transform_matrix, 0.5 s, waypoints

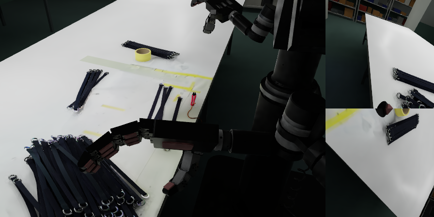R 357 -481 266, 93 0 -37, 2 -100 4, 117, tips -37 84 167, 68 210 227, 65 238 202, 64 257 170. L 282 479 209, 57 -2 -82, -53 -77 -35, 122, tips -34 -91 164, 69 -223 214, 64 -249 188, 61 -267 155. Camera 134 862 704, 26 -78 -57, -95 -32 0
right matrix: 0.366 0.017 0.931 0.357 0.042 -0.999 0.002 -0.481 0.930 0.039 -0.366 0.266; gripper: 0.117; thumb: -0.037 0.084 0.167; index: 0.068 0.210 0.227; middle: 0.065 0.238 0.202; ring: 0.064 0.257 0.170
left matrix: 0.627 -0.528 0.573 0.282 -0.633 -0.774 -0.021 0.479 0.455 -0.349 -0.819 0.209; gripper: 0.122; thumb: -0.034 -0.091 0.164; index: 0.069 -0.223 0.214; middle: 0.064 -0.249 0.188; ring: 0.061 -0.267 0.155

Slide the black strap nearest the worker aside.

right matrix: 0.444 0.079 0.893 0.374 -0.025 -0.995 0.100 -0.429 0.896 -0.067 -0.440 0.225
left middle: 0.065 -0.250 0.188
